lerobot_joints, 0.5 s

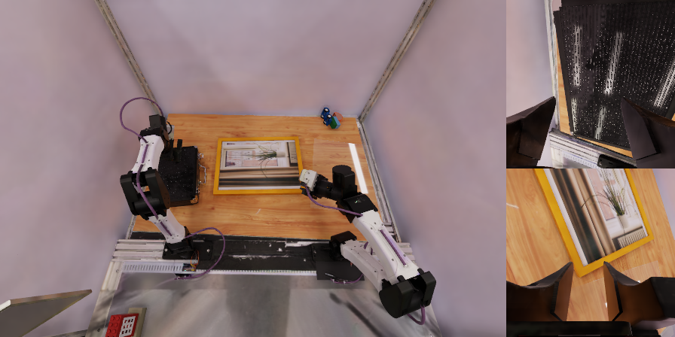R joints 18 44 36 -27 -30 -48, 231 -169 172, 53 69 -49, 84 -35 41, 42. L joints 13 100 85 -51 -13 14, 366 438 135, 33 31 -89, 8 -95 -30, 90. Camera -167 14 959, 51 2 -86, 1 -100 -2
{"right_j1.pos": 18.0, "right_j2.pos": 44.2, "right_j3.pos": 36.1, "right_j4.pos": -26.8, "right_j5.pos": -30.1, "right_j6.pos": -47.5, "right_grip.pos": 45, "left_j1.pos": 13.0, "left_j2.pos": 100.5, "left_j3.pos": 84.8, "left_j4.pos": -50.7, "left_j5.pos": -13.2, "left_j6.pos": 14.1, "left_grip.pos": 98}

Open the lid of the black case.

{"right_j1.pos": 18.0, "right_j2.pos": 44.2, "right_j3.pos": 36.1, "right_j4.pos": -26.8, "right_j5.pos": -30.1, "right_j6.pos": -47.5, "right_grip.pos": 47, "left_j1.pos": 35.3, "left_j2.pos": 100.7, "left_j3.pos": 79.9, "left_j4.pos": -49.3, "left_j5.pos": 21.8, "left_j6.pos": 21.9, "left_grip.pos": 100}
